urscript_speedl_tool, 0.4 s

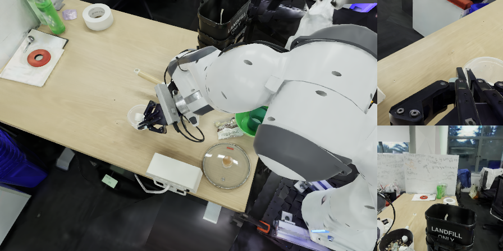R -167 776 386, -84 50 -23, -35 -17 92, 7. Camera 846, 0 89 45, 100 0 0

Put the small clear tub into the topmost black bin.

speedl(in_tool([0.062, 0.048, -0.180, 0.08, -0.25, -0.10]), a=5)
rq_move(255)
